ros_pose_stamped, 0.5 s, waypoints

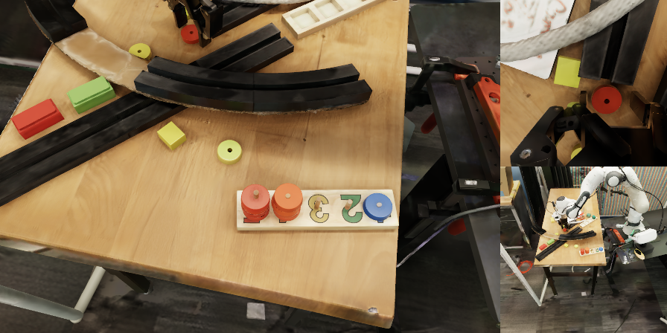R 619 -140 13, -1 -3 -100, -71 71 -1, 54. Camera 519 388 544, 0 -46 -89, -100 -1 0
pose: {position: {x: 0.6191, y: -0.1405, z: 0.0134}, orientation: {x: 0.383, y: -0.924, z: 0.009, w: 0.012}}
gripper: {position: 0.0537}

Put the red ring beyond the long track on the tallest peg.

pose: {position: {x: 0.6240, y: -0.1370, z: 0.0133}, orientation: {x: 0.391, y: -0.920, z: -0.001, w: -0.001}}
gripper: {position: 0.0540}
